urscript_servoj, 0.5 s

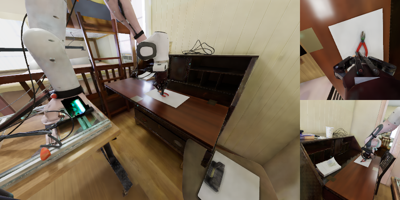R joints -7 22 -27 -131 25 153 57, 440 -323 25, 6 -2 -100, 94 -34 6, 8. Camera -36 -645 290, 64 59 -49, 67 -74 -2
servoj([-0.1262, 0.3798, -0.4755, -2.2830, 0.4354, 2.6664, 0.9875])
rq_move(233)

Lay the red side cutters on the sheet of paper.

servoj([-0.1286, 0.3798, -0.4655, -2.3040, 0.4520, 2.7014, 0.9744])
rq_move(175)
